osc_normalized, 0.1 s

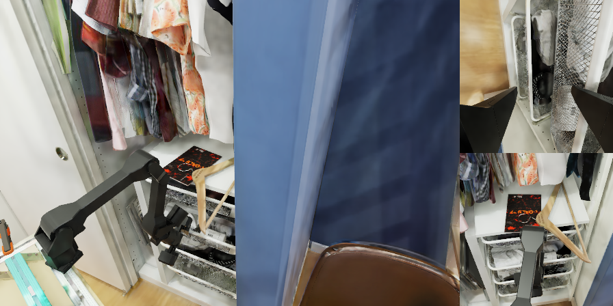R 362 -88 -289, 49 0 -87, 87 0 49, 71. Camera -246 -594 674, 74 35 -57, 41 -91 -2

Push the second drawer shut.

[0.012, -0.001, -0.001, -0.003, -0.005, 0.000, -0.68]
